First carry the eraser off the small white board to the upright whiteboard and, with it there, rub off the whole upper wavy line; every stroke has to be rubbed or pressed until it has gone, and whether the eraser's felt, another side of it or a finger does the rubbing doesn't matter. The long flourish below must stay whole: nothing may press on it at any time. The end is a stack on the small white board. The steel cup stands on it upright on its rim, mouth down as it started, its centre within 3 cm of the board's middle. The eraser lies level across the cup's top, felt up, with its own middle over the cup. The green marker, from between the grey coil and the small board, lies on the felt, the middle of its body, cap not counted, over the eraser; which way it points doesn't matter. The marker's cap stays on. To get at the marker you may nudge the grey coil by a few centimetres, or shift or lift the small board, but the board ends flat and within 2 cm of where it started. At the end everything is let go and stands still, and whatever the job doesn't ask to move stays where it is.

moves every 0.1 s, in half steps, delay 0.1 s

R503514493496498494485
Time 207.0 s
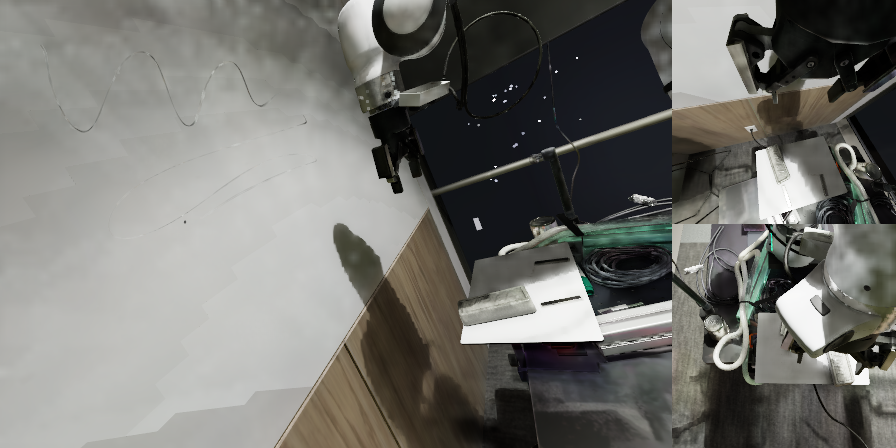C510 R533526398491599512431502427088e641427338

R506528485491494490485
R510554472485488479487
R512572462479484472500
R505558467481486477500
R499560465478486476500
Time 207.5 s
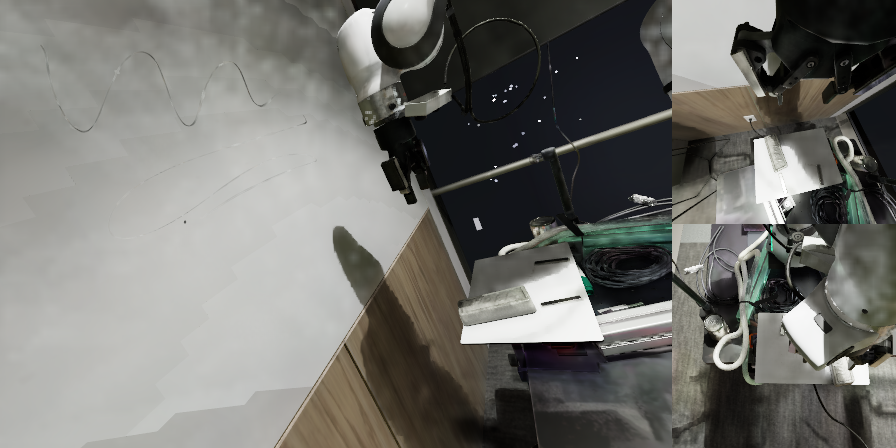C510 R536534394500600507435505424073e637427341

R501562461475484472500
R500552463477486473500
R496560462475484472500
R498566458474482470500
R496558462477484473500
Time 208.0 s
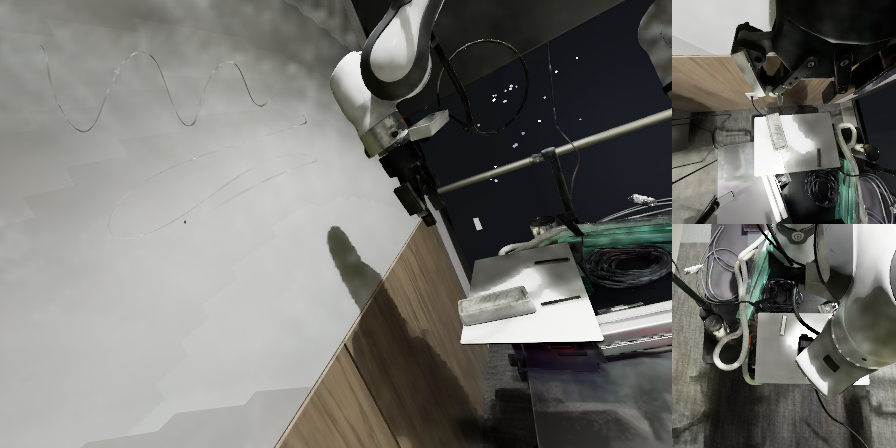C510 R538546388516599495443505418073e626427348

R497564460475484472500
R498568458472484469500
R496558462475486472500
R494564461475486470500
R495566459474486470500
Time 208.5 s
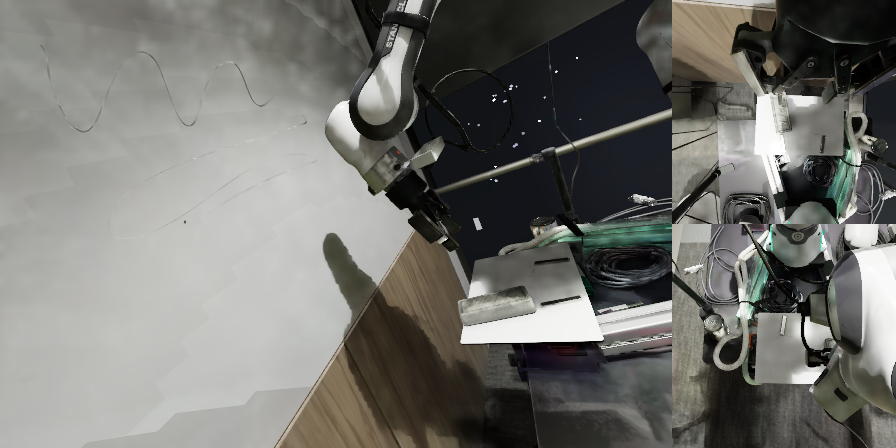C510 R541559381534593485452503412073e611430356

R494558463477486473500
R493554465478488476500
R493546471479488478500
R494536474482490480500
R494528478485492483500
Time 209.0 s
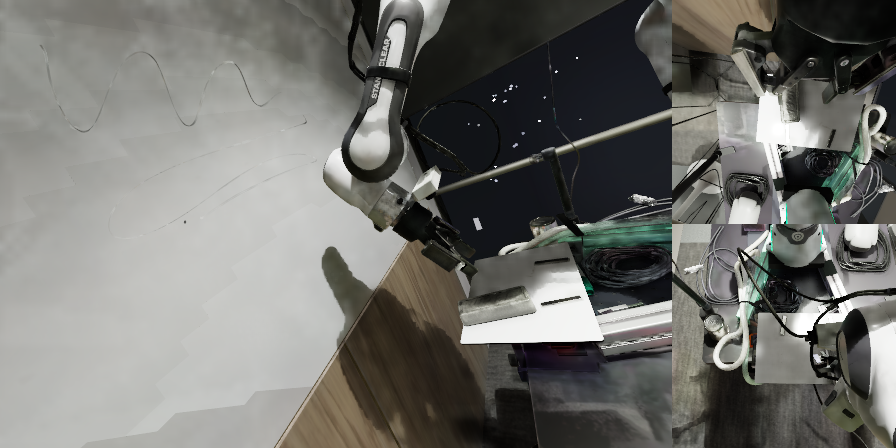C510 R543571375549584478460499408073e597436363

R492522482486494486500
R493516486489494489500
R492510488491494490500
R494508489491494490500
R494508489493494491500
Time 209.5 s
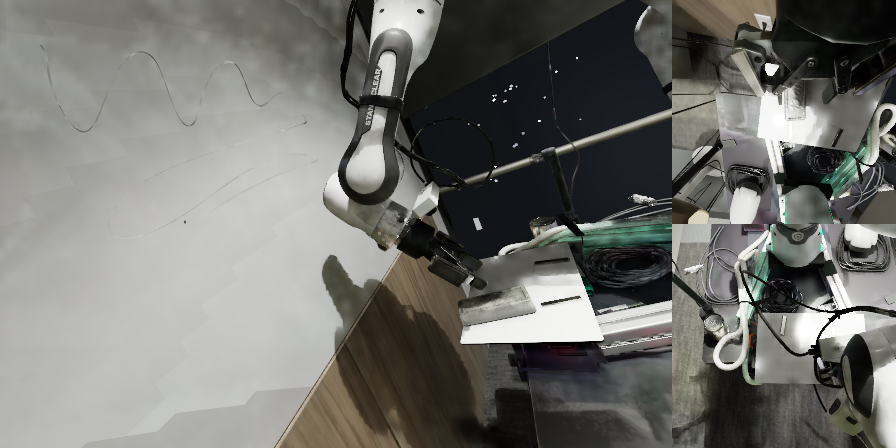C510 R543577372556579475463497407073e590441366

R493508491493494491500
R494506493495496491500
R493500497496498494500
R494496500
R493492501
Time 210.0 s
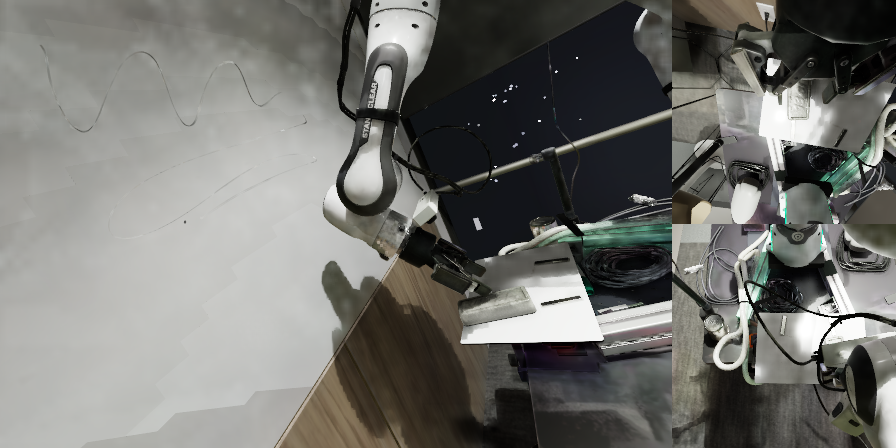C510 R543579371559576473464495407073e586443367

R496490500
R496490500
R496494500
R496496500
hold
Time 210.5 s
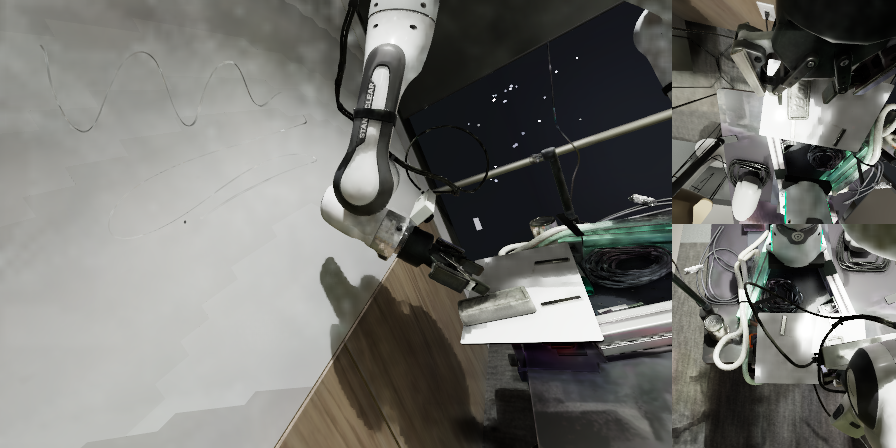C510 R543578371560575473465495407073e586444367

hold
hold
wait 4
R500516500
R500532500
R500550500500498500500
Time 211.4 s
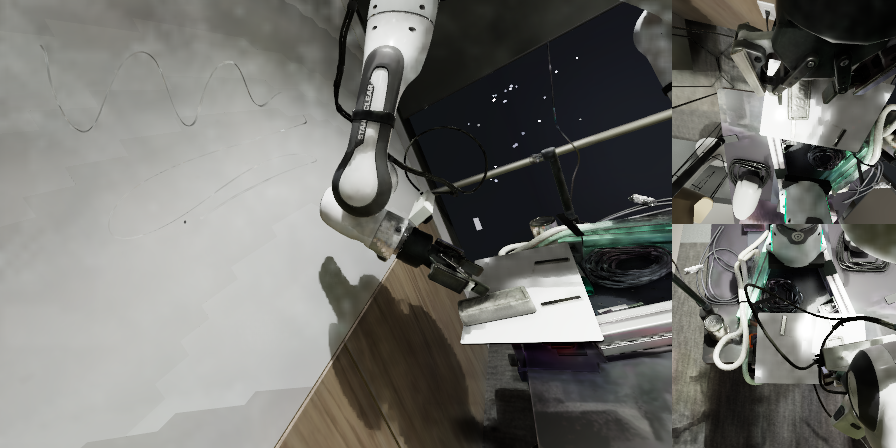C510 R543579371561575473465495407073e585445368

R497564501
R494566504
R493566506
R494548510
R494532510
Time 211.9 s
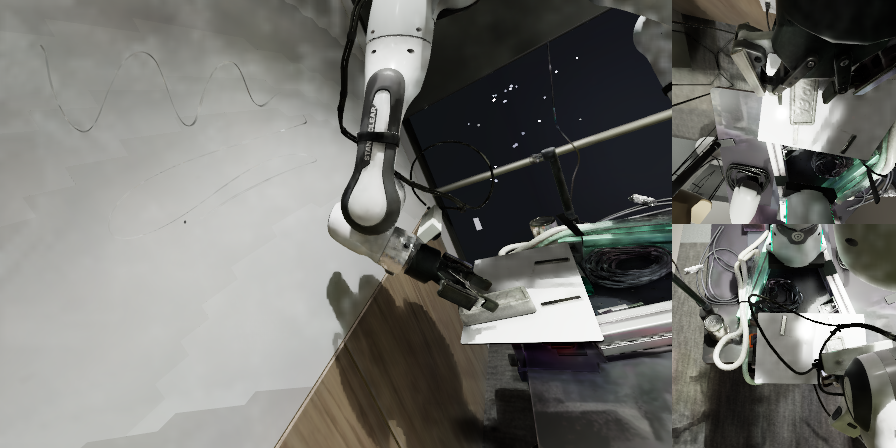C510 R543588370562574472465494407073e581449370

R494518510
R493510512505498504500
R495508511505498504460
R495508511505498504460
R499506508503498503460
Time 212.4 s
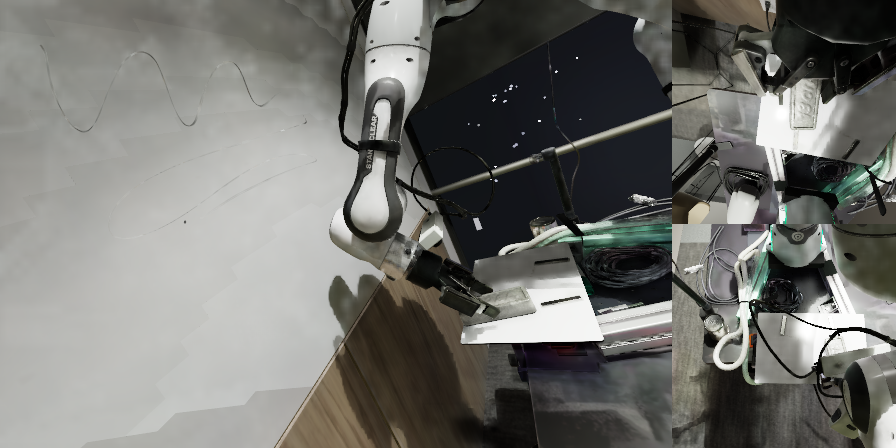C510 R542590370561574473466494406066e579450371

R502504505502498501460
R503502503502500501460
R503502503502500501460
R504502502502500501460
R504502502502500501460
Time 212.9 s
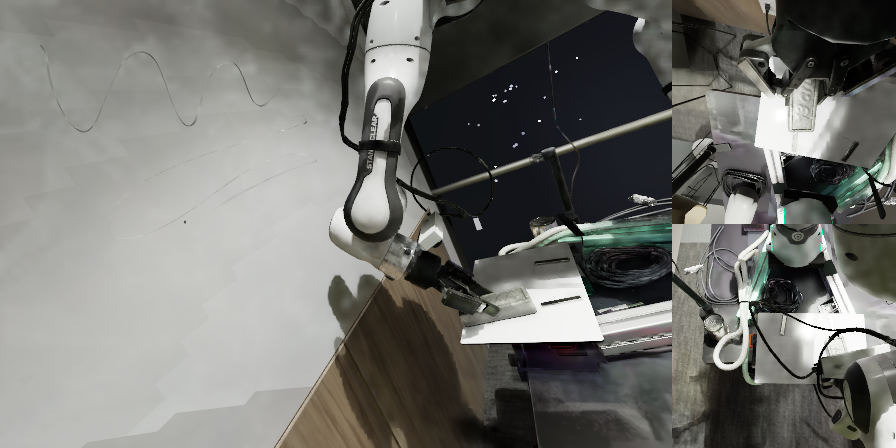C510 R542590371561575474466494406050e579450370

R504502502
R504502502
R504502502
R504502502
R504488502
R504474502
R504446502502500505490
R503418499502500510490
R498378506505502519490
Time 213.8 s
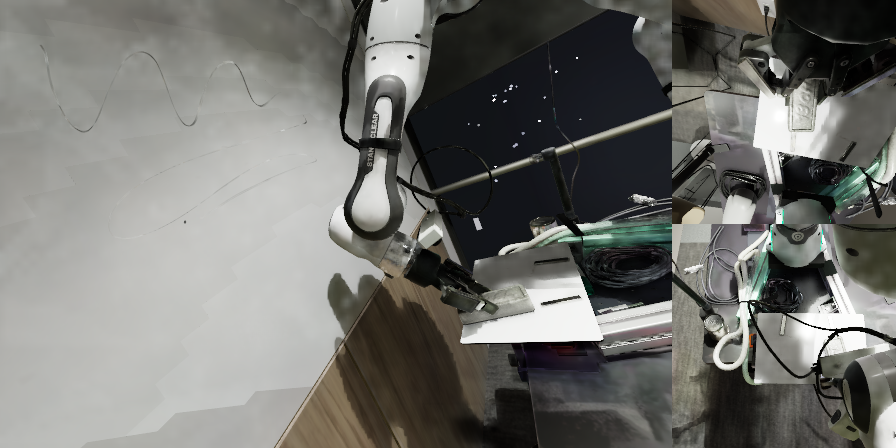C510 R542589372560576475467495406050e581448369

R497346514508504527490
R492330529510506534490
R491326542510510539490
R491332548508512542490
R489340552506512544490
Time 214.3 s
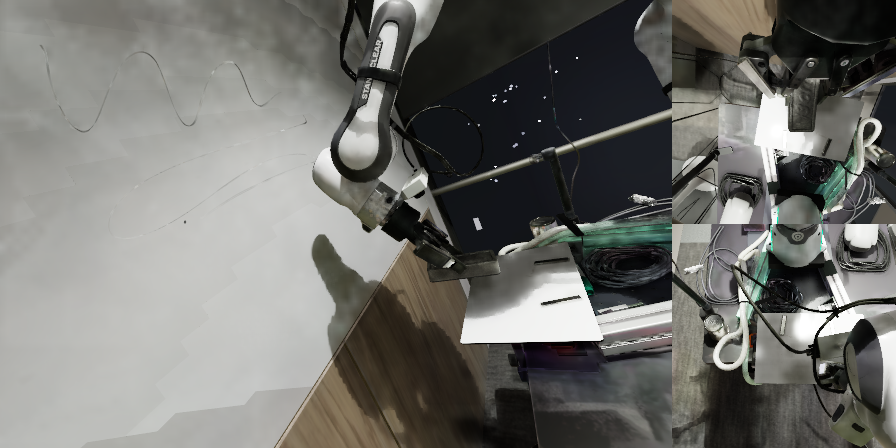C510 R537565380545587482466498406050e598436362

R488346551506512544490
R484350550506510544490
R482352549508510544490
R480354548508510544490
R480354548508510544490
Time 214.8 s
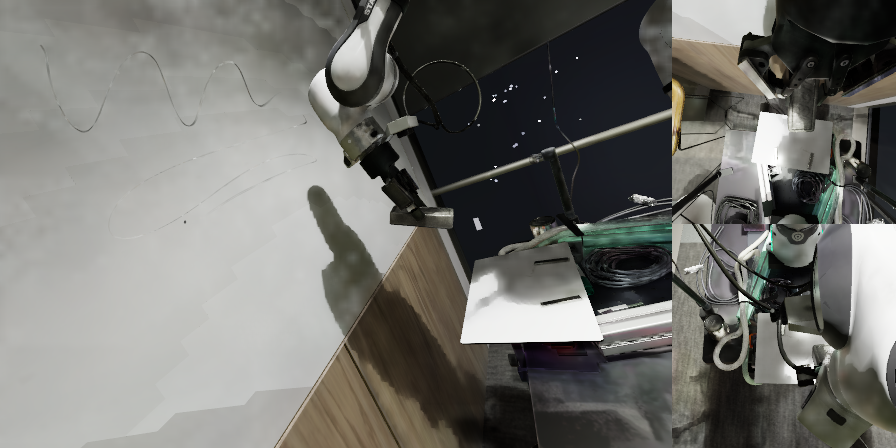C510 R532538394519598489460497408050e619428353

R478354549508508544490
R477356551506508544490
R474354552506508544490
R472352553506508544490
R466350555508506544490
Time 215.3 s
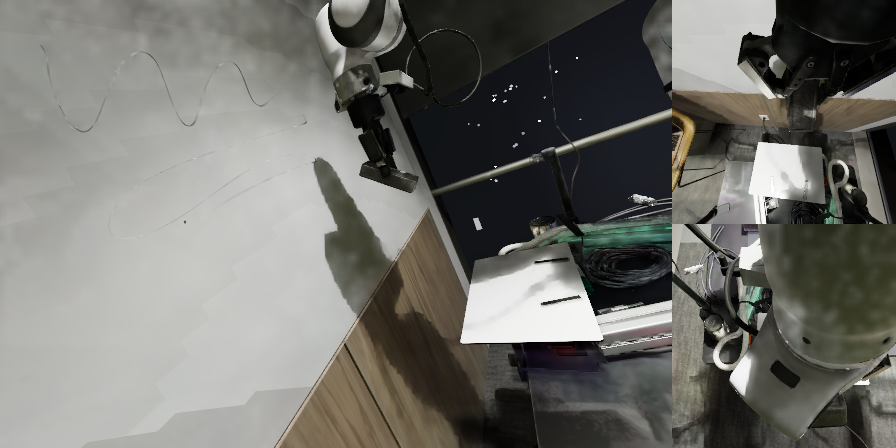C510 R527513408491600498456494411050e633426345

R464350556508506542490
R464350556508506542490
R463350558508506542490
R463350558508504542490
R462350560508504542490
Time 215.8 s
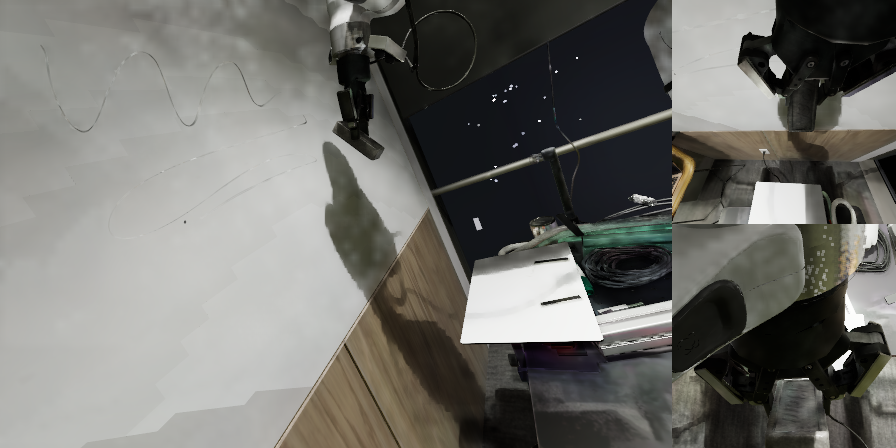C510 R522487421464593509452490413050e641427342

R460350559509504541490
R460350561509504541490
R460350561509504541490
R460350561511502541490
R457352562511502541490
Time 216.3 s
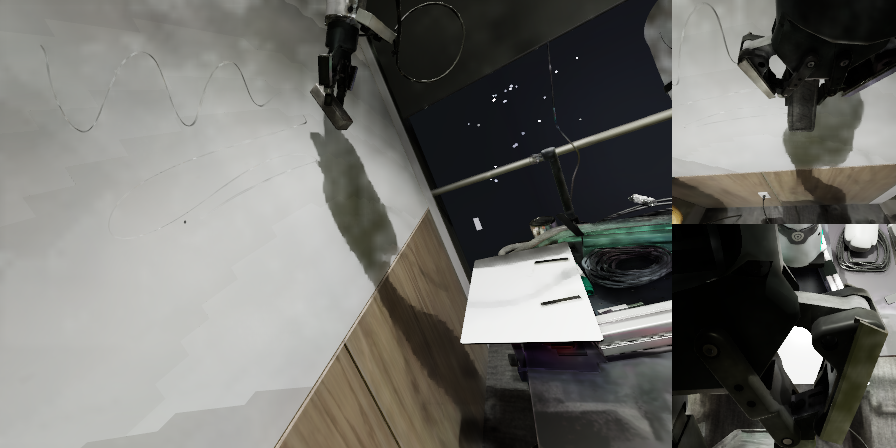C510 R517460435442578521450485415050e643427342

R456368555509502536490
R454384548507500531490
R454406537505498526490
R455422529504496521490
R461448516501494513490
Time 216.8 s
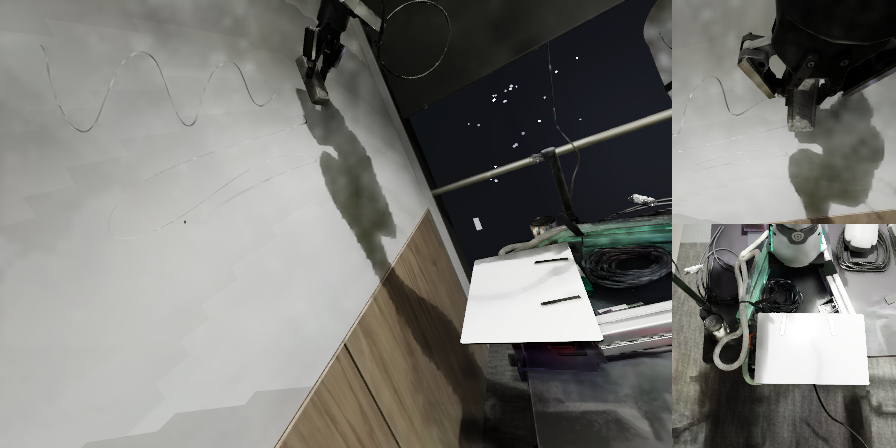C510 R514439446428562530449481416050e642427344

R468466504499494508490
R471478497498492504490
R473482493498492504490
R473484491498492504490
R475484492498492504490
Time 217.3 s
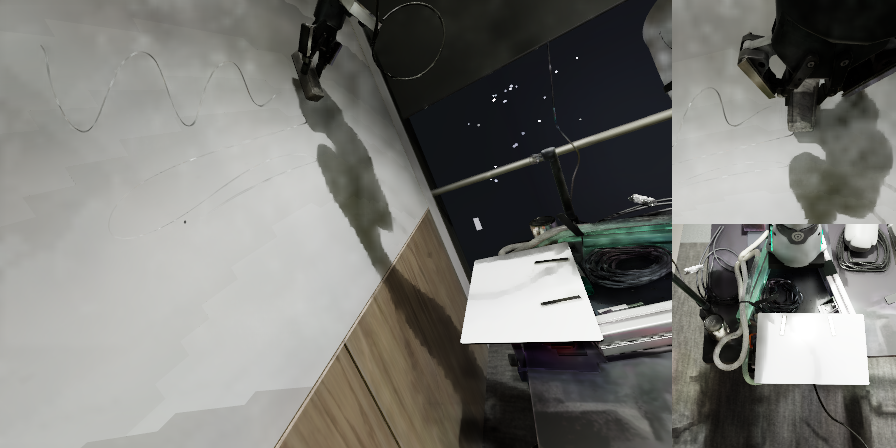C510 R512436448426559531450480416050e641427345

R479488493497494501490
R487492495
R493498495
R498500495
R502502494
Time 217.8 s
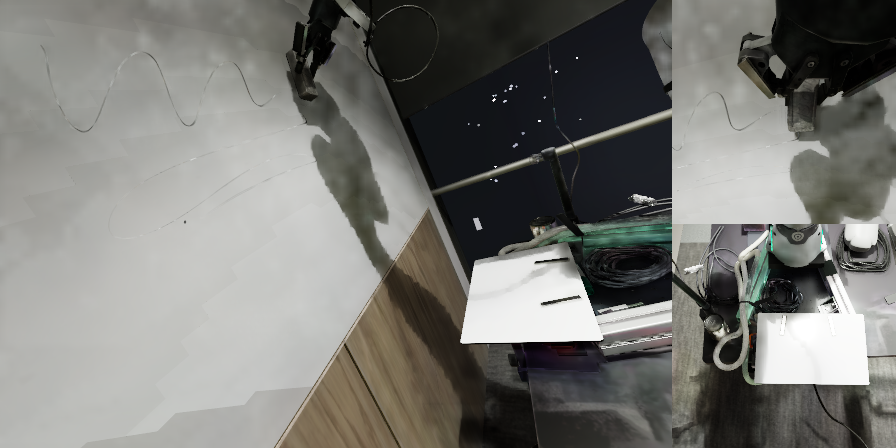C510 R509434448424558528452479415050e639426347

R503502497
R503502497
R505502498
R504502500
R504502500
R504502500
R504502500
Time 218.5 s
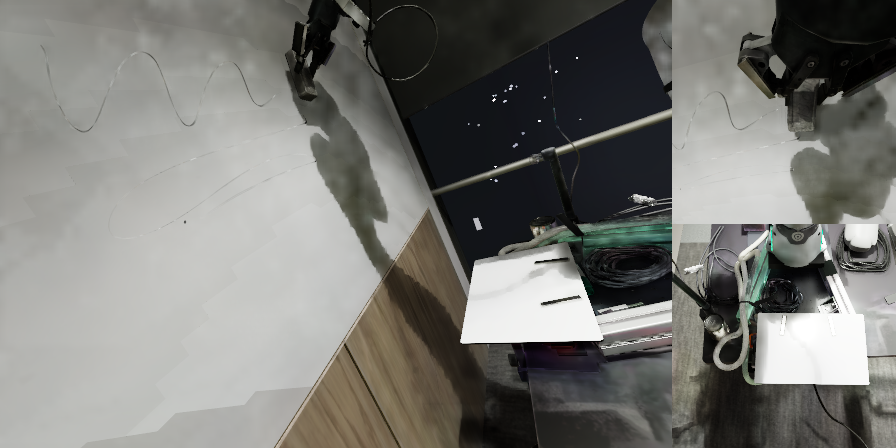C510 R509434448424559528453479414050e638426347

R504502500
R503502499
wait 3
R480504481
R459506464
R439506449
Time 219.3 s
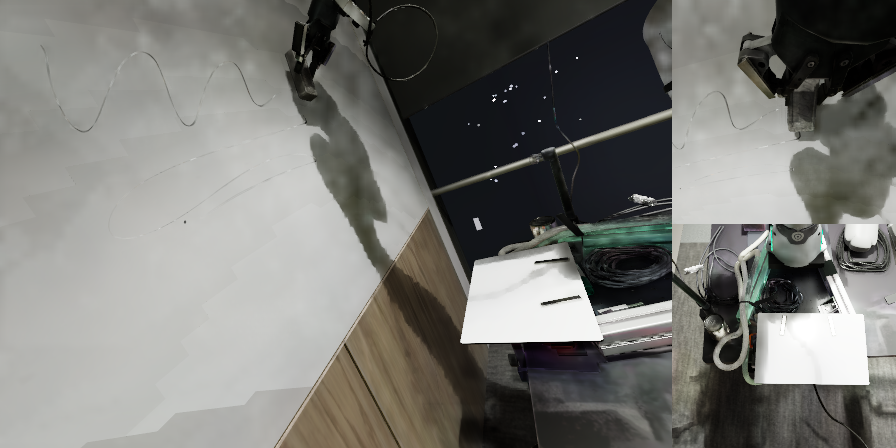C510 R508434446424559527453479414050e638426347

R428508444
R439508464
R438508466504506500490
R437506465504506500490
R445502471504506502490
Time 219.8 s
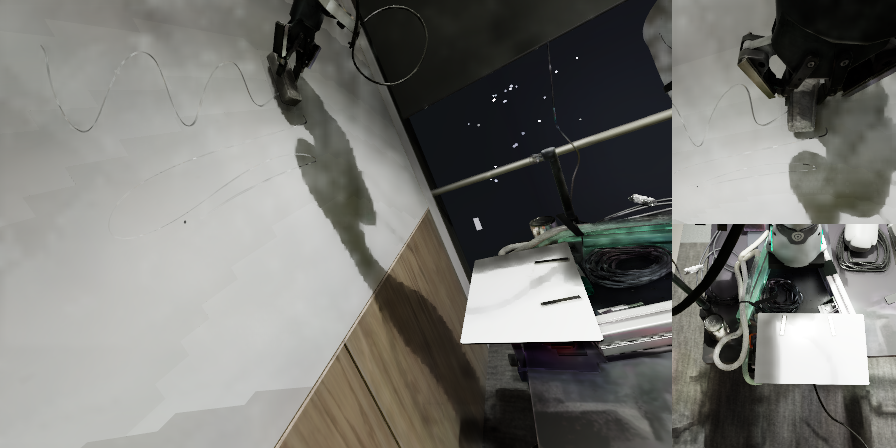C510 R497435435424560525455478414050e636426346

R442500461504506502490
R440496456504506502490
R448496463504506502490
R447494461504506502490
R448494463504506502490
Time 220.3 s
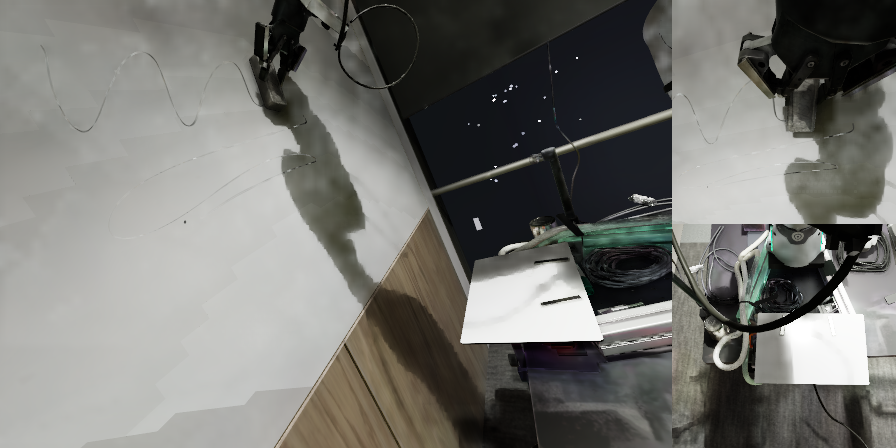C510 R488436424424560525454478414050e633426345

R447492461504506502490
R445490456503504503490
R445488456503504503490
R445488456503504503490
R442488448503504503490
